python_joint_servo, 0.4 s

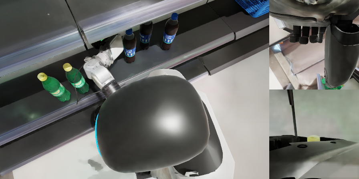R joints -66 -7 -66 -4 -22 36 -70, 187 -496 230, 33 -94 -1, -94 -33 0, 27, tips -43 81 193, -44 123 200, -40 77 130, -64 82 125, -80 90 121. L joints -8 25 -13 9 0 -22 46, 310 195 156, 84 -52 -15, 54 81 24, 104, tips 6 43 197, 11 170 209, 21 89 128, 40 92 130, 61 100 128. Camera 114 28 785, -6 -38 -92, -99 14 0
right.servo_j([-1.156, -0.125, -1.149, -0.064, -0.391, 0.633, -1.215])
right.gripper.move(0.027)
right.move_thumb(-0.043, 0.081, 0.193)
right.move_index(-0.044, 0.123, 0.200)
right.move_middle(-0.040, 0.077, 0.130)
right.move_ring(-0.064, 0.082, 0.125)
right.move_little(-0.080, 0.090, 0.121)
left.servo_j([-0.139, 0.429, -0.229, 0.150, 0.008, -0.376, 0.802])
left.gripper.move(0.104)
left.move_thumb(0.006, 0.043, 0.197)
left.move_index(0.011, 0.170, 0.209)
left.move_middle(0.021, 0.089, 0.128)
left.move_ring(0.040, 0.092, 0.130)
left.move_little(0.061, 0.100, 0.128)

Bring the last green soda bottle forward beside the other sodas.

right.servo_j([-1.136, -0.105, -1.073, -0.277, -0.434, 0.851, -1.113])
right.gripper.move(0.010)
